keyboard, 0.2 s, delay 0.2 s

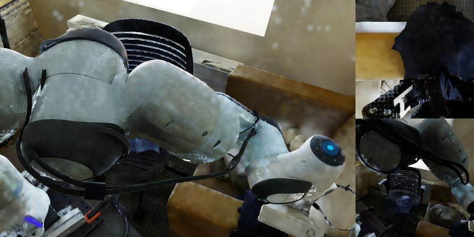R 271 779 279, -1 100 -1, -90 -1 44, 13. Camera 1070, 0 78 63, 100 0 0

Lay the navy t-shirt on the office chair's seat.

> a3 r46 s2 x13
